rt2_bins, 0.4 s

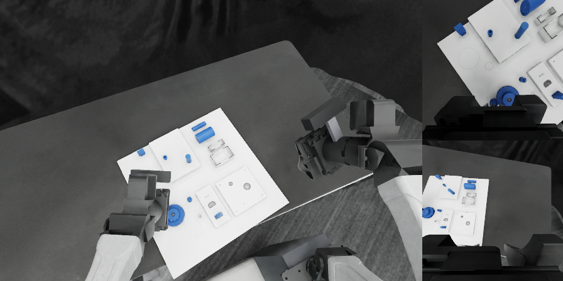R 239 -316 173, 54 11 -83, 18 -98 -1, 59. L 297 90 35, 33 -18 -93, -48 -88 0, 27. Camera 147 0 762, 38 -18 -91, -43 -90 0

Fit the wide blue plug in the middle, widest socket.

0 128 128 128 128 128 128 50 160 122 136 123 122 154 161
